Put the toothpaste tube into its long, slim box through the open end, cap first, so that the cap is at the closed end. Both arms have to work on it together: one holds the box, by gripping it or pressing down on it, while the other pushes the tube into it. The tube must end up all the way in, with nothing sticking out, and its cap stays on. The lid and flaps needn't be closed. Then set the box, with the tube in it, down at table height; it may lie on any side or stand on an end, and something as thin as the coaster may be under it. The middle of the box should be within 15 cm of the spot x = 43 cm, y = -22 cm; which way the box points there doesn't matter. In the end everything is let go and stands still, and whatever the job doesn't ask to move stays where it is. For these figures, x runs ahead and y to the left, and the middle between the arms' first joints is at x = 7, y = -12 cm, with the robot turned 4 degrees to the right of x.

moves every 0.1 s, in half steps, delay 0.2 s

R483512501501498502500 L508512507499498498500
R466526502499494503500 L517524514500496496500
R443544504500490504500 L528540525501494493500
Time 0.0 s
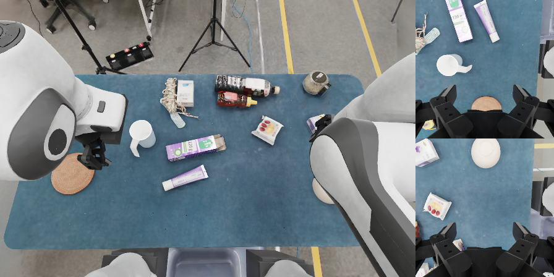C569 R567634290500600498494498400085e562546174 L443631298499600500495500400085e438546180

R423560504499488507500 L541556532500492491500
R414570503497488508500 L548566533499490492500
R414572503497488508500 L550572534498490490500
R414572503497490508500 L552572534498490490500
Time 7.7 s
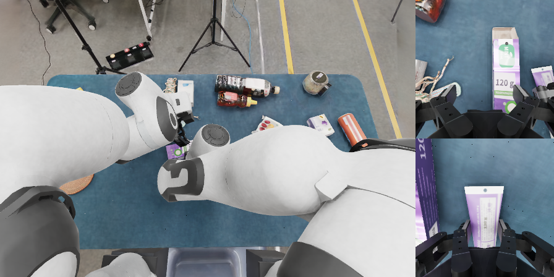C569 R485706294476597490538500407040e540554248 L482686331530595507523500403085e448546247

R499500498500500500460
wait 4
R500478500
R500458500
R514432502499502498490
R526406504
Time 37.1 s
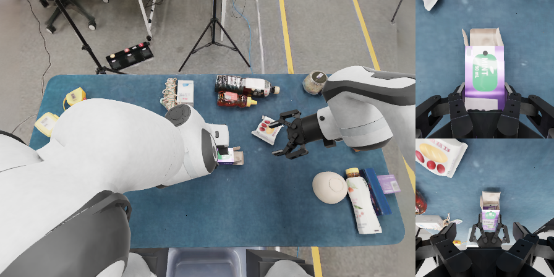C569 R552670316431572500501501400085e569543233 L510700311531595499501498400052e458551253

R507488497 L508524518
R507488497 L508520518
R504492498 L506518519
R500496500 L506516519
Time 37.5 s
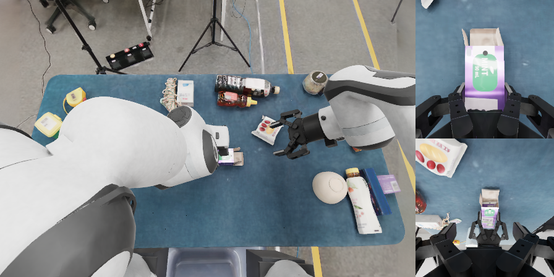C569 R553670316430572499503501400085e569543233 L510701311531595499500498400052e459552254

L505514515
R496502500 L502510510
R496502500 L501506506
hold
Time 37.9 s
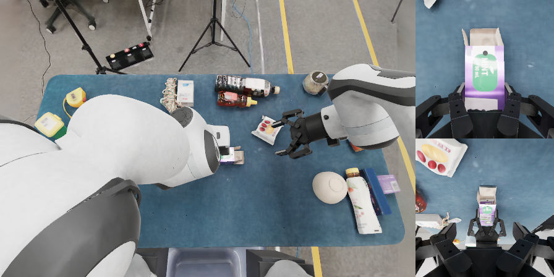C569 R554669315430572499503501400085e569543232 L511703313531595501501500400052e459553256

hold
hold
hold
hold
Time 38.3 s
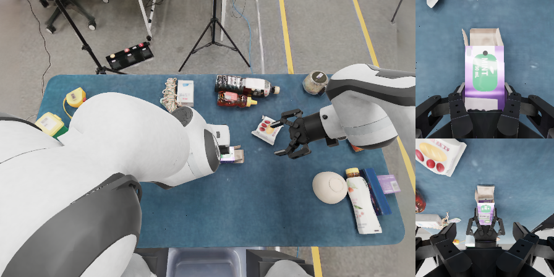C569 R553669315430572498503500400085e569543232 L511703314531595501502500400052e459554257

hold
L499500498499500503524
L499500498499500503524
L499500498499500503524
L499500498499500503519
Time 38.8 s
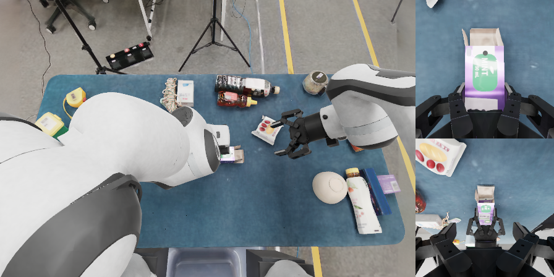C569 R553669315430572498503500400085e569543232 L511703314531595501502500400054e459554257

L499500498498500501510
hold
hold
hold
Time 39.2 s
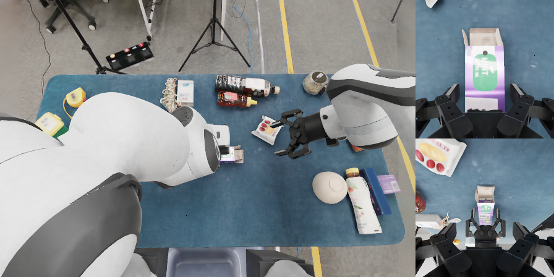C569 R553669315430572498503500400085e569543232 L511703314531595501501501400076e459554257

hold
hold
hold
hold
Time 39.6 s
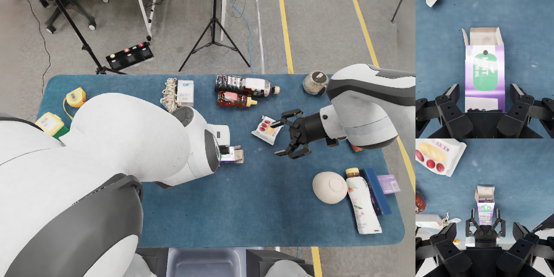C569 R553669315430572498503500400085e569543232 L511703314531595501502500400076e460554257

hold
L496476500
L492452501
L483406501
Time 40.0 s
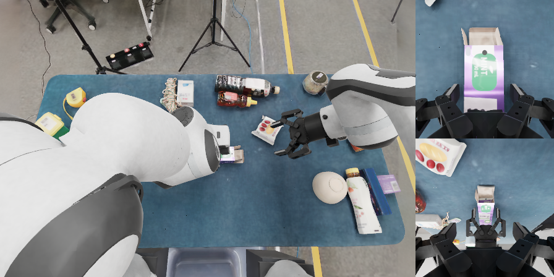C569 R553669315430572498503500400085e569543232 L511703313531595500502499400076e459553256

L478364499
L474358492
L470368483
L473412475
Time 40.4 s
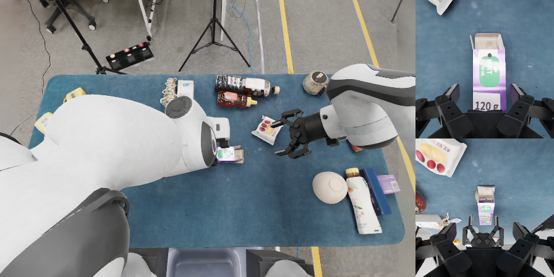C569 R553669316430572498503501400085e569543232 L510691317531595499501498400076e456549249

L479452472
L484482474
L488496479
L491500484
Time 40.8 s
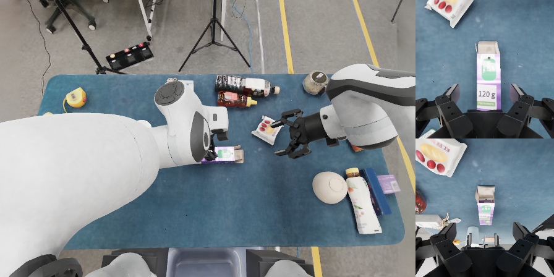C569 R553669316430572498503501400085e569543232 L508680316532595500502499400076e452544239

L492496488
L493494490
L495492494
L497492497
